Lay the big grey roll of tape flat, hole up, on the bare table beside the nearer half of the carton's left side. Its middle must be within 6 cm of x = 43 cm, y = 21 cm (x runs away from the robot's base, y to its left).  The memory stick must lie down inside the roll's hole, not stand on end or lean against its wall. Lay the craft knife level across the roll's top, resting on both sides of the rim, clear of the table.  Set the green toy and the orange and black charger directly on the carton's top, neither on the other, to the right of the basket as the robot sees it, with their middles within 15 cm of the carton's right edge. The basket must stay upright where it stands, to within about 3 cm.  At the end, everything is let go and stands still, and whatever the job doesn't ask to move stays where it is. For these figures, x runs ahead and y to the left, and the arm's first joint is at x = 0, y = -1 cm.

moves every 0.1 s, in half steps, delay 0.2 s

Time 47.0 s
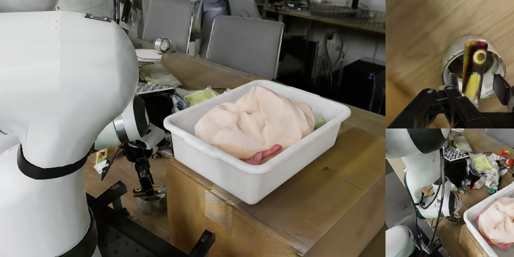C529 R470666452517598503481500598046e445502407

R502498498
R502498496
R502498496
R502498496
R502498496
R501470490
R501442486
R480428524504486496506
R459420562507470491506
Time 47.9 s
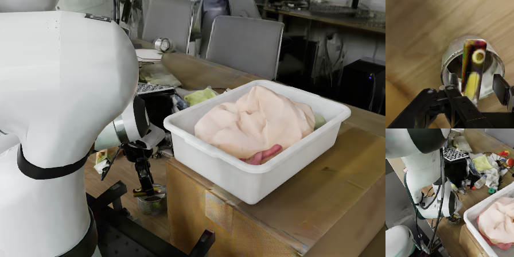C529 R471665452517598504481500598046e443501406

R435438608511448485509
R421464637512434479500
R419488657514426475508
R424506669516422473500
R431520676518420470507
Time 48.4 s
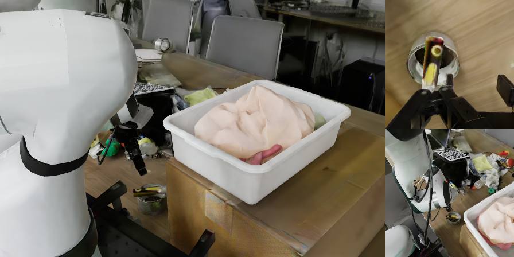C529 R457654472522596519452493588058e433501403

R435528680520420470500
R435530684520420470507
R432530688520420470500
R431530686520420470507
R433532684520422472500
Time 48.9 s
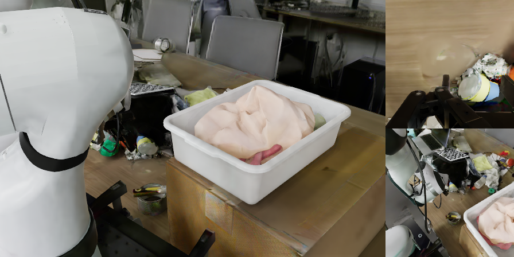C529 R445655499522590539420493560067e425514405

R456546648514444479500
R481560614511464487500
R496552575505480492500
R500538546501488494500
R497520532499492494500
